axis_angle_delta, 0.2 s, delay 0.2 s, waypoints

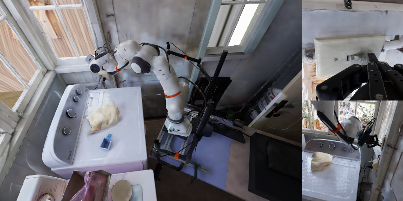R 820 -173 262, 60 -71 -37, -24 28 -93, 0. Camera -124 664 1041, 29 -58 -76, -90 -44 0

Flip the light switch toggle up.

position: -0.4 -0.7 2.3; rotation: 0.29 -0.14 -0.95 1.2; gripper: 0.0
